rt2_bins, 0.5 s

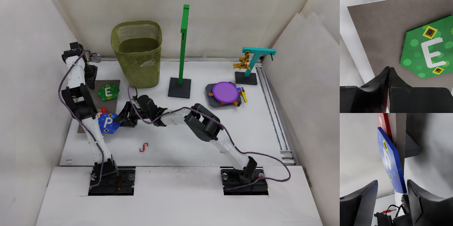R 262 301 73, 8 96 -28, -2 -28 -96, 48. L 462 457 103, 25 0 -97, -13 -99 -4, 0. Camera -190 44 943, 50 -1 -87, -1 -100 0

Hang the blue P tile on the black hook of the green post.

0 127 129 129 128 128 128 238 128 128 128 128 128 128 255
